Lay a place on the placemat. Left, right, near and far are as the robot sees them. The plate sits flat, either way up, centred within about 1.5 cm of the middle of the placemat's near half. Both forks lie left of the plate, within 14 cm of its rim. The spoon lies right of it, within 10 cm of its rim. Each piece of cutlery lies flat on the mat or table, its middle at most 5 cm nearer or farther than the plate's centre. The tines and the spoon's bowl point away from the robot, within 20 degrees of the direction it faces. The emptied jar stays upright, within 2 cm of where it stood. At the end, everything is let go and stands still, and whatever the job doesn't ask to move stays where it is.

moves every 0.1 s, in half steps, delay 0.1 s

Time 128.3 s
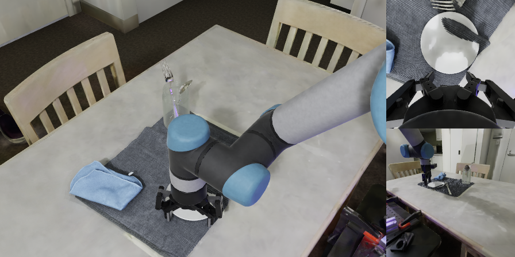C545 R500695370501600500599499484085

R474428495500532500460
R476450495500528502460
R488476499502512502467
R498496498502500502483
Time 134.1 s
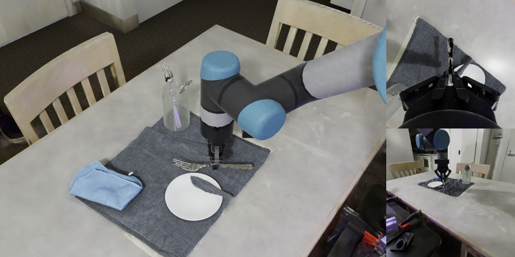C545 R514683401501600499496499400008

R426424415500544502492
R426424415502544502493
R428424415502546502493
R451448446502530500493
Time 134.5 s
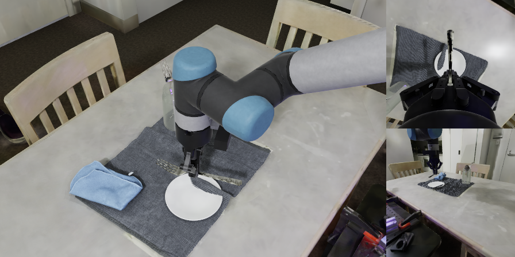C545 R501670385500600499468500405007

R479474477500512502493
R498494500
R498494500
R498494502
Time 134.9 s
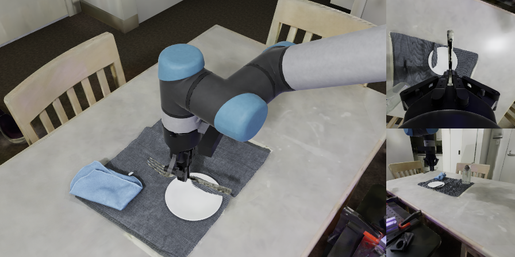C545 R497666380500600499460499408007

R498494502
hold
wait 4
R492512496502504500493
R475544487502512500493
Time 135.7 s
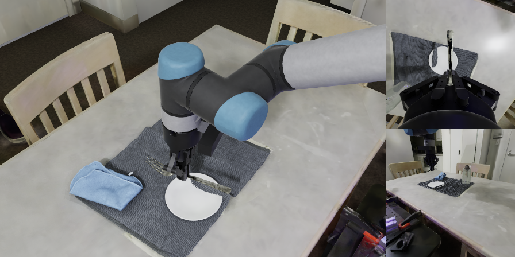C545 R497666381500600500459500409007

R457584470502524502493
R446618454502532504493
R447628444502534506493
R457616444502530504493
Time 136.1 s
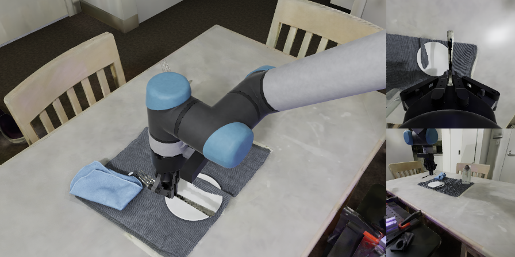C545 R488680376497600502446500416007

R476582457500522502493
R493544476500510500493
R502518490
R504508494
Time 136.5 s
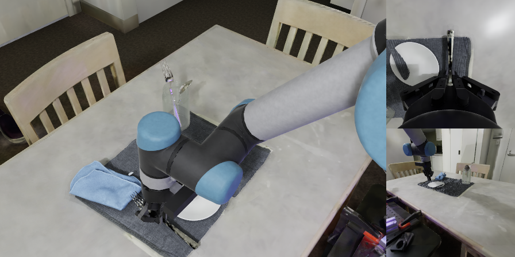C545 R484692370495600504436500423007

R504508494
R504508496
R504508496
R504506498
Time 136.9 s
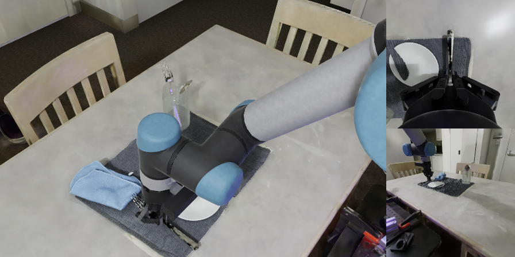C545 R484692369495600504437500423007

R502504498
hold
hold
hold
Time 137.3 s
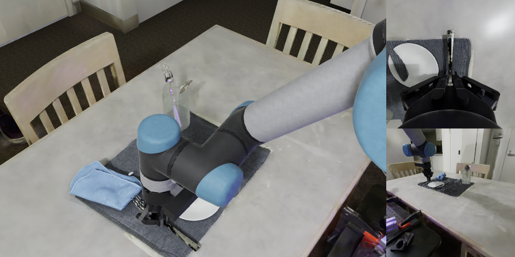C545 R484693369496600503437500423007

hold
R500506500
R500510500
R500512500
R500510500
R500508500
R502506500
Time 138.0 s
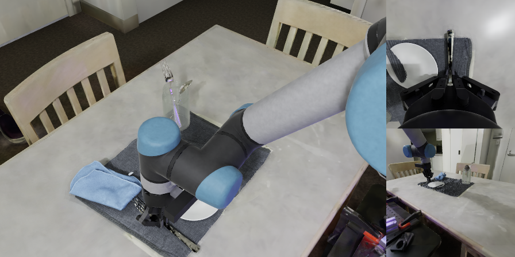C545 R484695369496600503437500423007

hold
hold
R500500500500500500520
R500500500500500500520
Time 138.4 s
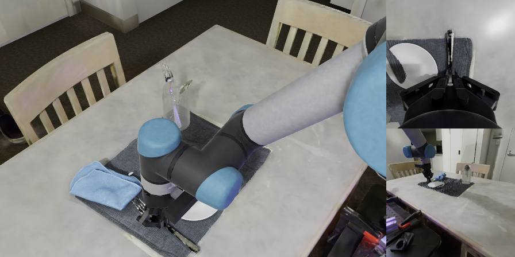C545 R484695369496600503437500423007

R500500500500500500520
R500500500500500500508
R500480500
R500460500
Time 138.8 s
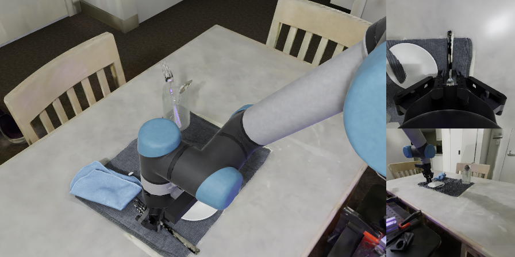C545 R484695369496600503437500423027

R527438531500484500540
R555432560500468500540
R546450552500472500540
R519476521500488500540
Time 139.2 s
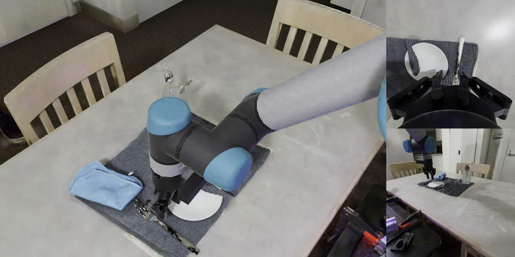C545 R490686375496600503446500416049

R498494500500500500530
R498494502500500502517
R498494502
R498496502
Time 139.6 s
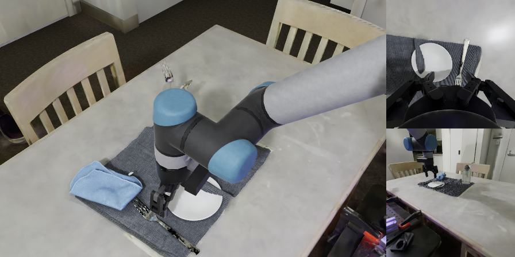C545 R491685376496600502448500414085

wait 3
R498498500502498500500
R500500500502492500500
R500502498500484498500
R502504498500476498500
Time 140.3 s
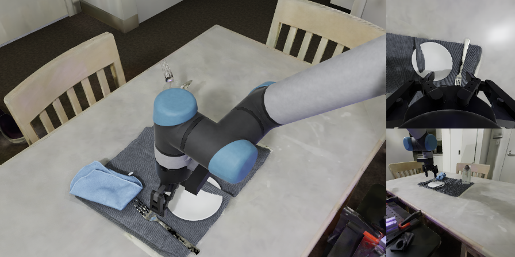C545 R491684376496600503451501413085

R500506496500468498500
R502510496502462498500
R502512494500456498500
R504514492500450496500
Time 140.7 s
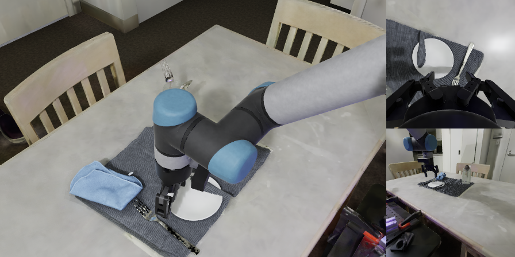C545 R491685376496600503469501405085

R504516490500446496500
R506518490500442496500
R504518492500440496500
R506518492500438496500
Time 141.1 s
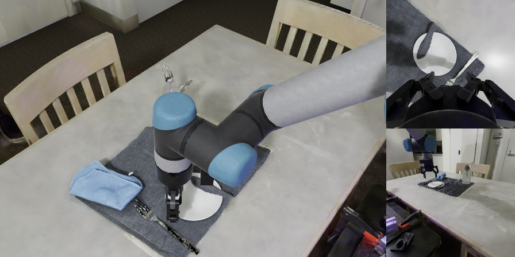C545 R492686375497600502503502400085

R506520492500438496500
R506518490500438496500
R504518490498440496500
R504518490498440496500
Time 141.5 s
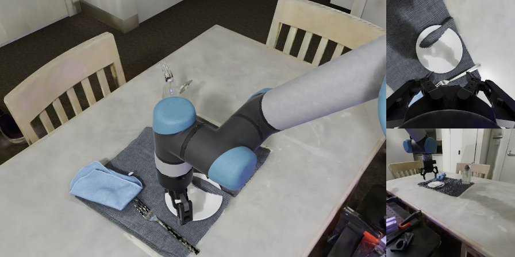C545 R492688374498600502541502409085

R506520490498444498500
R506518492500446498500
R506516492500452498500
R504514492498456496500
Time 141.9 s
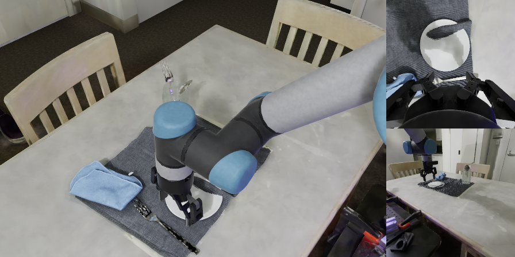C545 R493690373499600501570502429085

R504514492498462496500
R504514492498468498500
R504512494500478498500
R504510496500486498500
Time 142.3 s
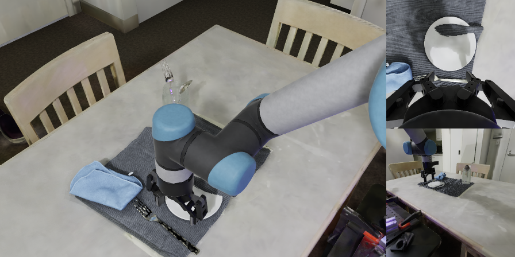C545 R493692372500600500585501447085

R502508496
R502506496
R502506496
R502506498
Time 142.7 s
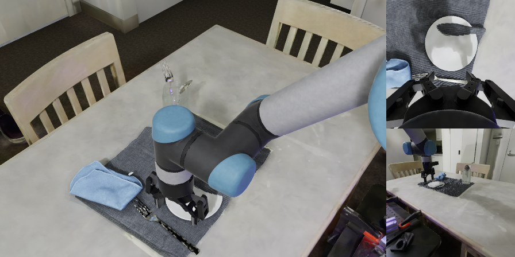C545 R493692372500600501587500451085

R502506498
R500504498
hold
hold
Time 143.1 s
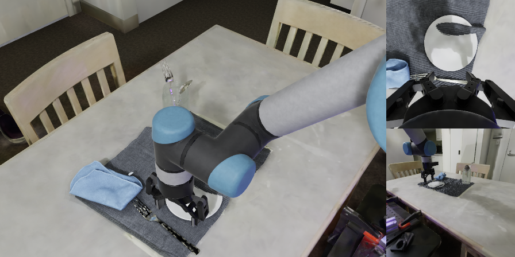C545 R493693371500600500587500451085

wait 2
R502510500
R504520502
R506526502500498500500
R506526504500496500500
R508518510
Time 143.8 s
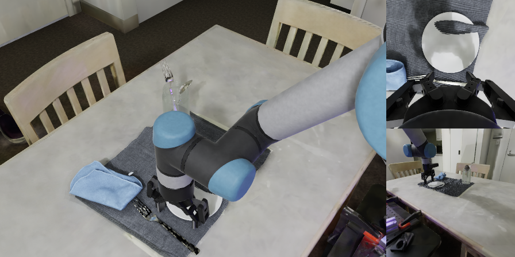C545 R494696371500600500587500451085

R513512517
R515506523
R515504523
R515502523
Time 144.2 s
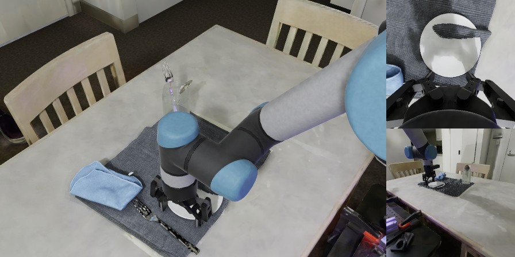C545 R496698374500600500588500453085

R515500523
R515500525
R513500525
R513500525
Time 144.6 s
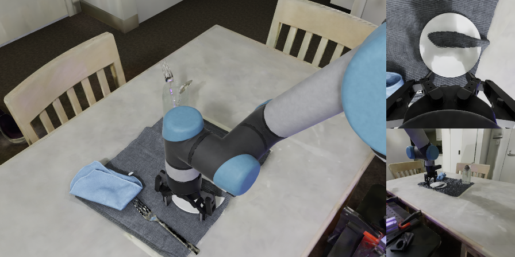C545 R498698378501600500588500453085

R513500525
R511498520
R509500516
R506500510
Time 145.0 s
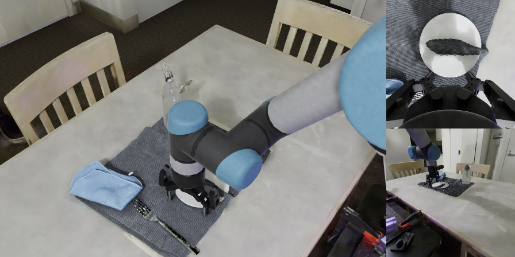C545 R500698382501600500588500453085

R504498508
R502498504
hold
R498490496
R494482490
R496464492
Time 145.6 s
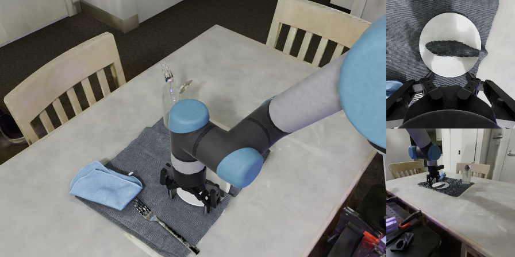C545 R500698382501600500588499452085

R496450498
R524434497495510514500
R548426494491520526500
R568422491488528535476
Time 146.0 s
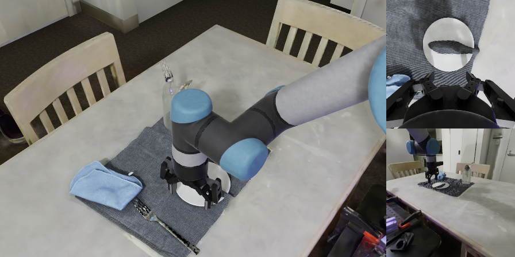C545 R502689381497600498586502450085

R564420493490528535476
R566422491490530535478
R566422491490530535494
R568424491490528535500
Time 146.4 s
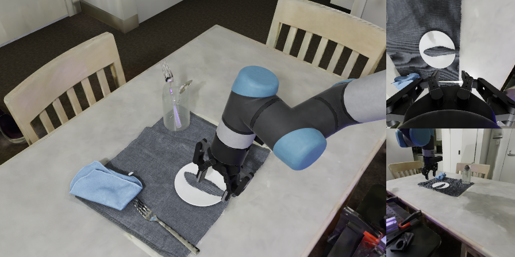C545 R515676379474596493574515434061

R568424491488528535500
R544452494493518522500
R518478497496508510500
hold
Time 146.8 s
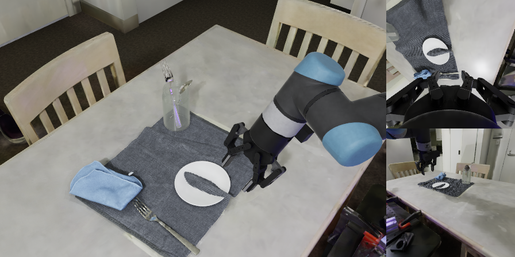C545 R525665378457590493560522423061

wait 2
R498498504
R493496516502506502500
R484492535502512506500
R474488553502520510500
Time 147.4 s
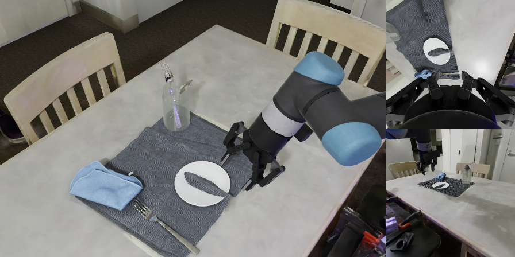C545 R524664379456590494558523422061

R465484570501524516500
R462482586501530518500
R458478598499534522500
R457476606499536526500
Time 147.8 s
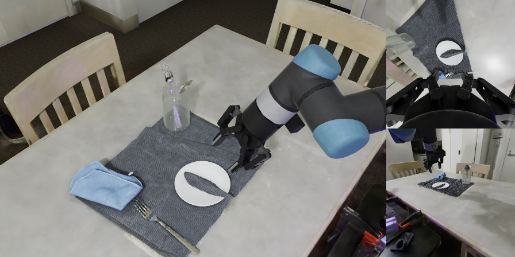C545 R518661392447585502543529414061

R457476612499538530500
R459476616497538532500
R461476618496538534500
R465476616494536536500
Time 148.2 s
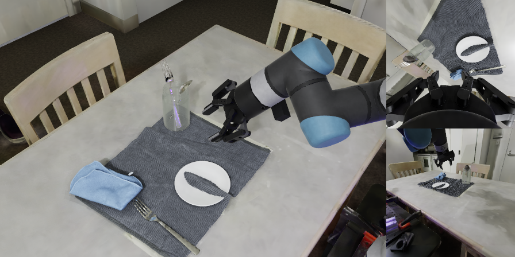C545 R510657412434574516515533407061

R471478609494534538500
R479482601492530540500
R484486593492528540500
R490492583490524541500
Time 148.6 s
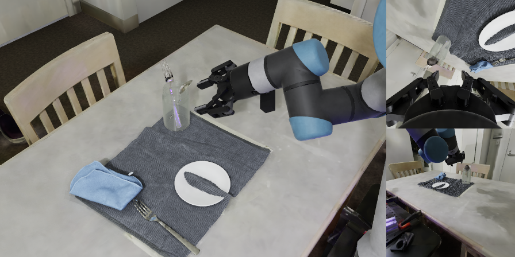C545 R505653432423557528488530405061

R493496572490520539500
R499502560490516539500
R502508548490514537500
R506512538489510533500
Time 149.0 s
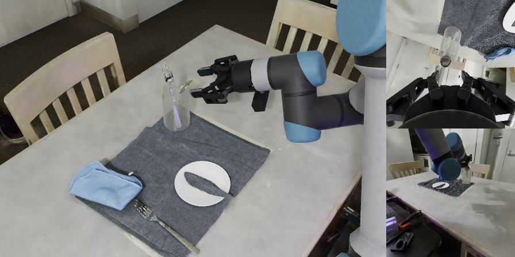C545 R504652444415539535470519407061

R507516528489506529500
R509518520491504526500
R511520512491502524500
R510520506493502518500
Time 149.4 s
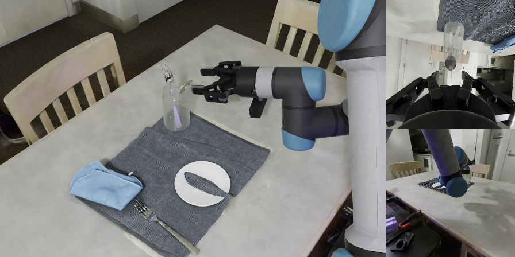C545 R505655449410525537464507407061

R508518502495500514500
R506514502496500510500
R504510502496500506500
R502504502
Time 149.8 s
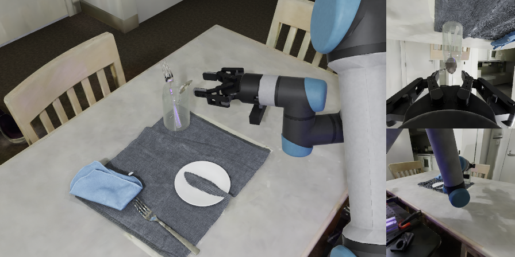C545 R506657449409518536463501407061

hold
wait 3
R492504502
R484508505
R478510507500498500500
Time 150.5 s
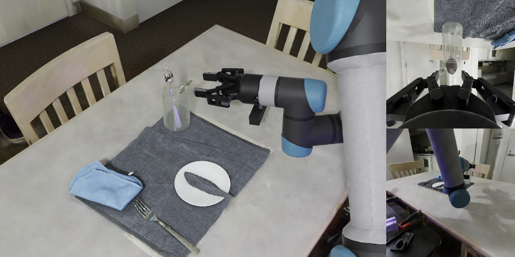C545 R506658449409518537463500407061

R476508507
R476508505
R476508505500498500500
R476510505
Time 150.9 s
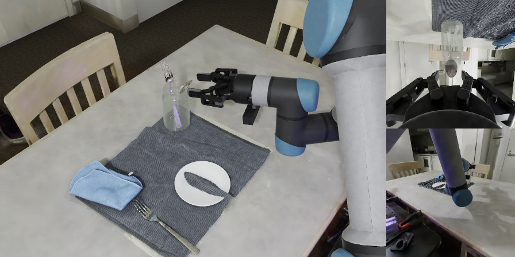C545 R502659451408518536464500407061

R476510505500496500500
R480510503
R484506503
R490504500
